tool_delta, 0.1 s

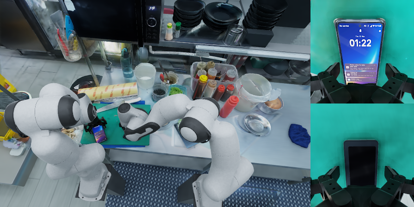R -151 1121 463, 0 100 -1, 91 0 -41, 85. L -373 1118 471, 12 97 -23, 90 -1 43, 85. Camera 1165, 2 85 53, 100 -2 0

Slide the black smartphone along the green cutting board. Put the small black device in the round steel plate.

R501498505500500500500 L504496507501500501500
